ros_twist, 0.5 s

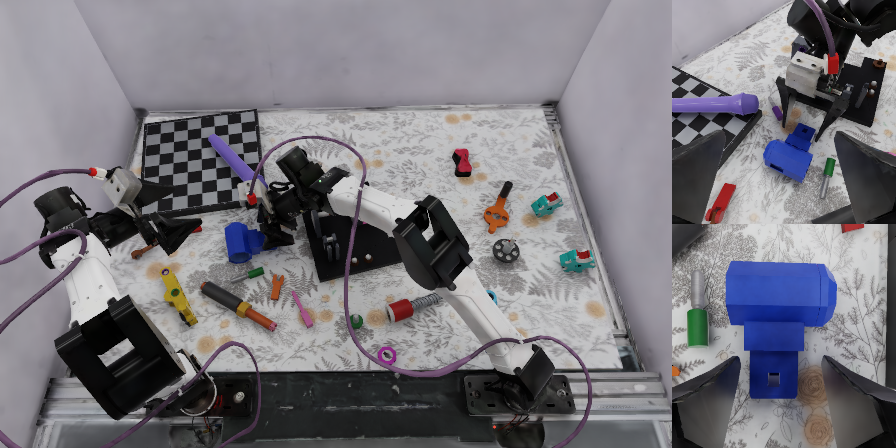R 350 206 49, -19 82 -54, 97 25 4, 66. L 299 324 241, 64 -76 -8, -76 -65 0, 92. Camera -181 24 963, 51 2 -86, 0 -100 -2

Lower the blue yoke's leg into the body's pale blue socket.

right_twist: {linear: {x: -0.003, y: -0.001, z: -0.004}, angular: {x: -0.02, y: 0.01, z: 0.00}}
right_gripper: {position: 0.065}
left_twist: {linear: {x: 0.000, y: 0.000, z: 0.000}, angular: {x: 0.00, y: 0.00, z: 0.00}}
left_gripper: {position: 0.092}
